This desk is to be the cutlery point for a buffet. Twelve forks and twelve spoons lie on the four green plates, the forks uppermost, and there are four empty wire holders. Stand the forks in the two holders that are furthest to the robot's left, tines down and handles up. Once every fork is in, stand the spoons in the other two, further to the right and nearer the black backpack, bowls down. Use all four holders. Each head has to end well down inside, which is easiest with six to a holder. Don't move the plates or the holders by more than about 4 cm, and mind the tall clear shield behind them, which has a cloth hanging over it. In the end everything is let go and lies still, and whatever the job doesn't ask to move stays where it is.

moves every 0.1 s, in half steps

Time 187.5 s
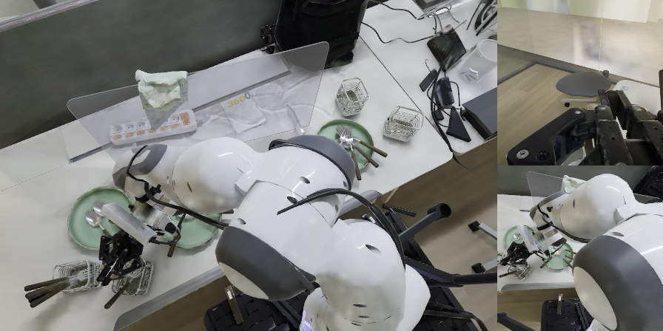C568 R410704251447521418417503555014e512597269

R487534509502498506490
R487528507502498506490
R485522507502498504490
R485518507502498504490
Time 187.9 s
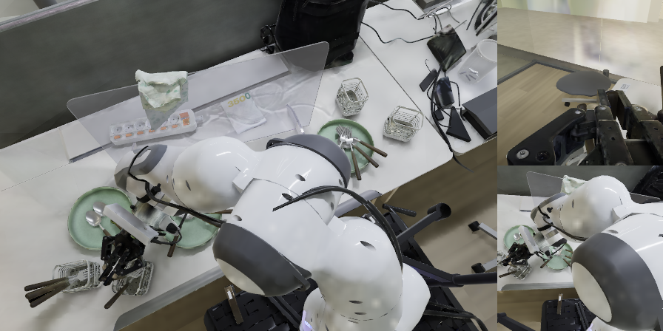C568 R410706251447521418417503555014e511598270

R485516507502498504490
R488516505
R490514501
R494508500
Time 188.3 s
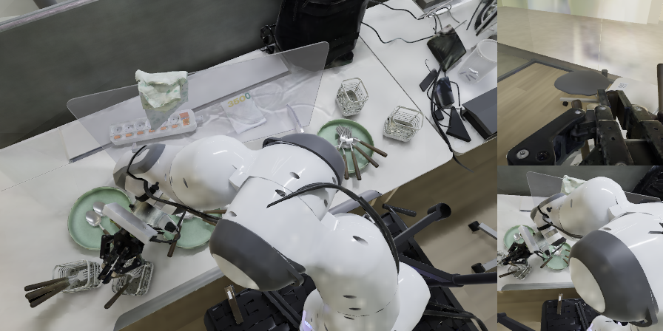C568 R409708252447521418416501554014e510600272

R496502498
hold
R500494498
R502494498
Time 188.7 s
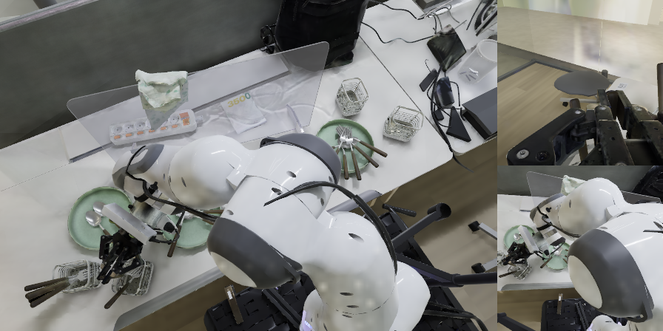C568 R408709252447521418416501554014e509601272

R504496498
R504496500
R504496500
R504496500
R504496500
R504496500
R504496500
R504496500
R504496500
R504496498
R504498498
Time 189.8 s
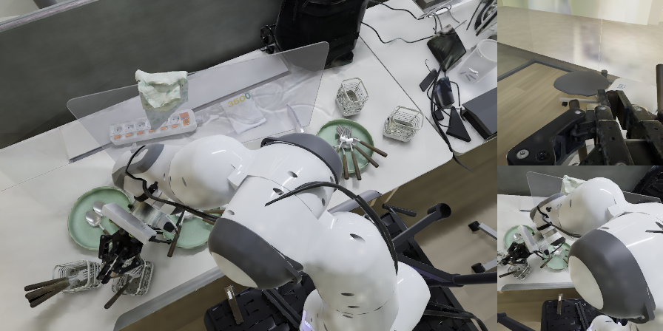C568 R408708252447521418416500554014e509600272

R504500498
hold
hold
hold
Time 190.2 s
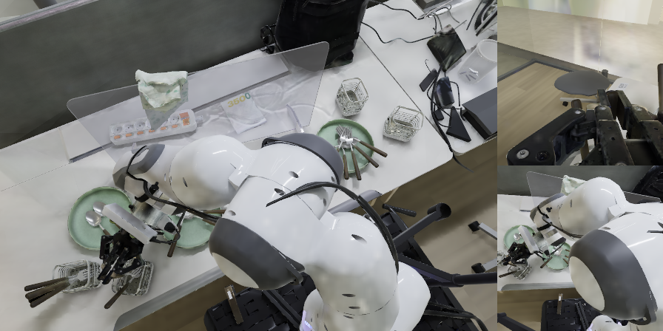C568 R409708252447521418416501554014e509600272

hold
hold
R498500500500500500516
R498500500500500500516
R498500500500500500516
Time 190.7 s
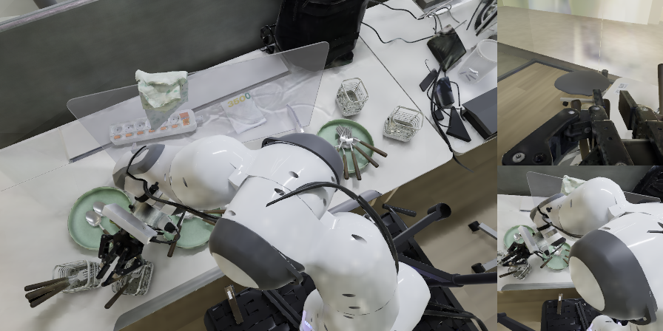C568 R409708252447521418416501554027e509600272

R500500500500500500507
hold
hold
hold
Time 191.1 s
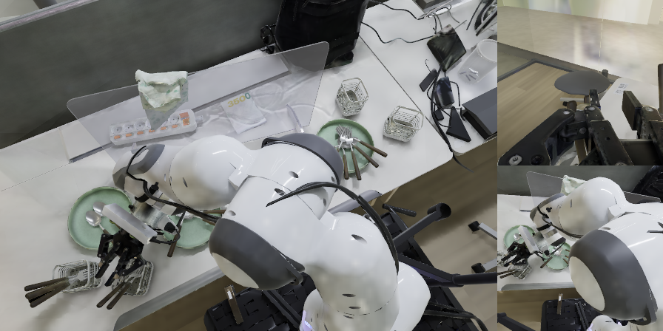C568 R408708252447521418416501554030e510600272

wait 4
R503490508
R509480517
R522462530502498500500
R533446537502498498500
R555448542508494495500
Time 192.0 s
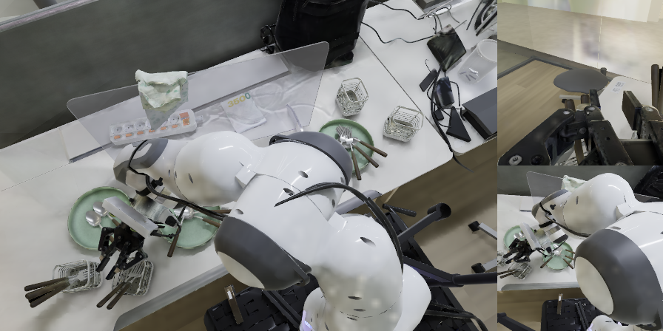C568 R410705257447523418416500554030e512597271

R573456546513490491500
R587478543519486487505
R593496539521484486505
R596510533523484486510
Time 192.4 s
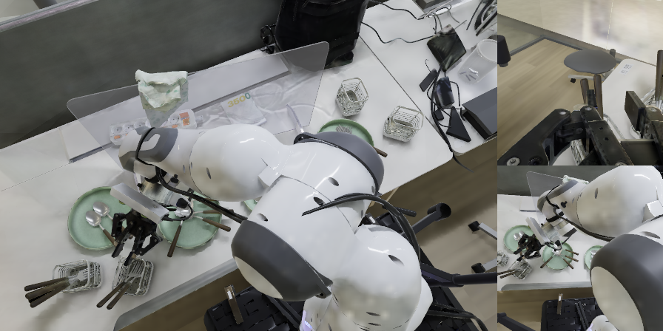C568 R422702264454536418413500549036e518592268

R594518531525484486506
R592520533527484486510
R589522537529486486505
R589518539529486486511
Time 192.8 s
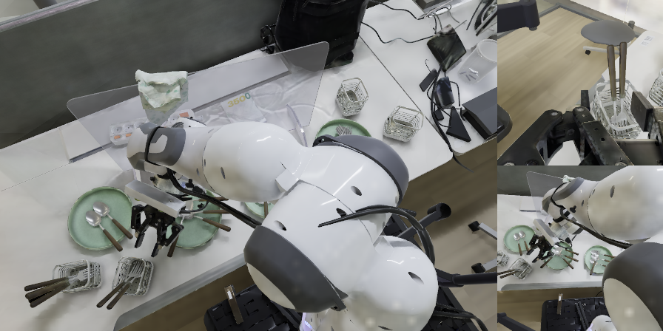C568 R435706271464550421409500541047e523588265

R591516539529486486506
R591514541529486488511
R591514541531486488506
R591514541531486490510
